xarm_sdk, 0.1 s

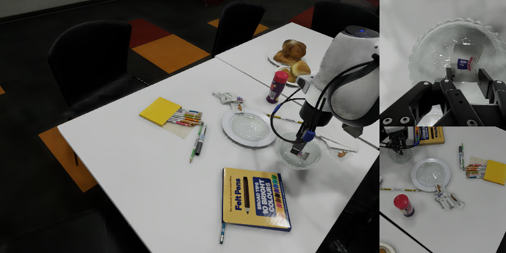R 428 -36 60, -2 1 -100, -33 94 1, 38. Camera 258 536 591, 54 -46 -70, -59 -80 8
arm.set_servo_cartesian([428.5, -36.3, 60.1, 179.2, -1.1, -160.7])
arm.set_gripper_position(373)

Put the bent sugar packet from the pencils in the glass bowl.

arm.set_servo_cartesian([432.4, -40.5, 47.9, 179.9, -0.1, -160.8])
arm.set_gripper_position(5)
